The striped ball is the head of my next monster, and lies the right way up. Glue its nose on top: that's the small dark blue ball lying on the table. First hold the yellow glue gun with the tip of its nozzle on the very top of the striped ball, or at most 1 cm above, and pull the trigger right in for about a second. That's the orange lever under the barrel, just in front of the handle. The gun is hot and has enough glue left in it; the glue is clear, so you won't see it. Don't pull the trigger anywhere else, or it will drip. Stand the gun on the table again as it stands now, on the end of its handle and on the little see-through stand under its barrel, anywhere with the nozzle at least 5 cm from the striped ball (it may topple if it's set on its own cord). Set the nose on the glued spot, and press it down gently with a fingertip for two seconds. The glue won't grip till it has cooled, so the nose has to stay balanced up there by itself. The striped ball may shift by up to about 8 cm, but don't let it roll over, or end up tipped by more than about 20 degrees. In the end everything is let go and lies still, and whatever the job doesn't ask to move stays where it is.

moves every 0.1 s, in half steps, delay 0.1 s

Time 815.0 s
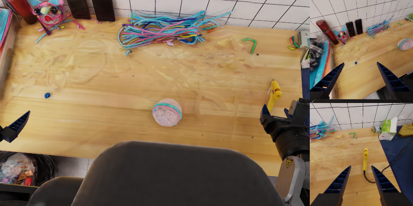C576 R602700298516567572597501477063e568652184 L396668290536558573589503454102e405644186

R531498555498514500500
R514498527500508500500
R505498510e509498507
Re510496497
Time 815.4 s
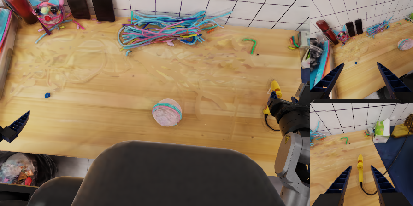C576 R608700307523568570595500468060e570656196 L396668290536558573589503454102e405644186

hold
hold
hold
R503516510
R506532522500498500500
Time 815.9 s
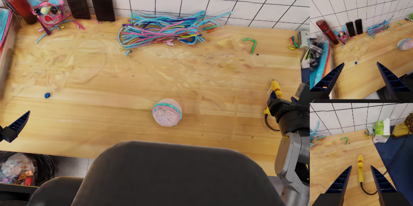C576 R608700307524568569595500468060e571656197 L396668290536558573589503454102e405644186

R507558537e519502534
R511572551498496502500
R508564545
R508544539
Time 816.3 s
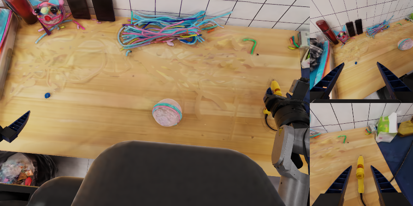C576 R610712314522568569595500469060e574656202 L396668290536558573589503454102e405644186

R504522526500500500460
R503512514500500500460
R501502508500500500460
R498502502500500500473
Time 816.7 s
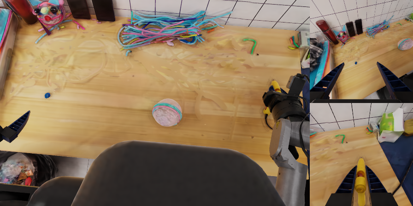C576 R611716318522569569595500470025e574657208 L396668290536558573589503454102e405644186

R498500502500500500477
R500500500500500500477
R500500500500500500477
hold
R496488500 L522500502496502496500
R492474499 L545502504491504493500
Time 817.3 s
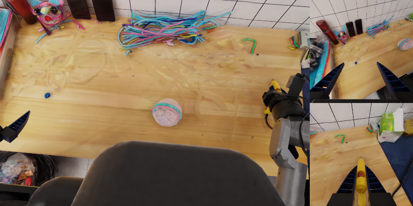C576 R611716318522569569595500470024e574657208 L397668290537558573589502454102e404644186

R473438494 L583502507483510487500e462468497
R457412488 L611502508476514482500e444460507
R438398485502498502490 L629506505472518478500
R428402480500496504490e504496480 L627506507472516478500
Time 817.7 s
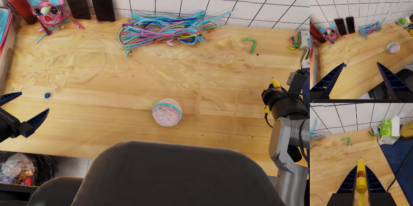C576 R604704317522569569595500470024e573657205 L414669291547563562585485450102e398640188

R417420475499492508490e517490482 L627504505474516480500e450486553
R411438472495488510490 L627504503476518482500e451484557
R404462464491484517490 L626506493476516482493
R400472465492480519490 L626504489478514482493
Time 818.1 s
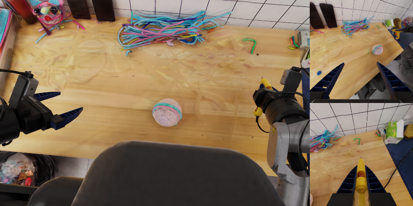C576 R587690311512573567597507475024e575656202 L439670292562565544576462447101e390638198

R398486459488480523490e535482487 L625506481480514482486
R394492457488478525490e543478488 L622506477482514483490e497518558
R395498453486476523490 L620508471482512483485e503520552
R391498453486476525490 L619510463483512485490
